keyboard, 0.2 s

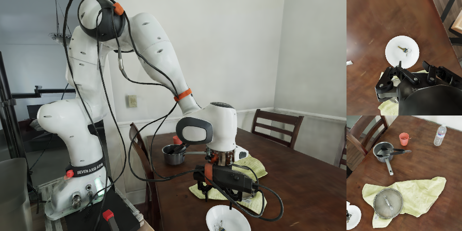R 140 406 412, 0 100 0, -90 0 43, 75. Camera 483, -1 21 98, 100 4 0

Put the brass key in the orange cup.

> d4 f13 s6 x42
